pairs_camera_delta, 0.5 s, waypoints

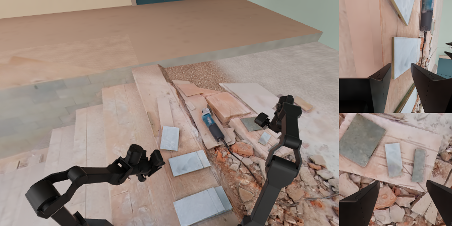R 529 104 877, 26 47 84, 66 55 -51, 69. L -39 253 822, 75 12 65, 53 -69 -49, 30. Camera 828, -1 -69 -73

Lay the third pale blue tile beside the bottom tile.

R: position x=+0 y=+0 z=+0 rotation rx=+0.0 ry=+0.0 rz=+0.1 grip=+1 | L: position x=+51 y=+137 z=-96 rotation rx=-4.0 ry=+10.4 rz=+2.2 grip=+1
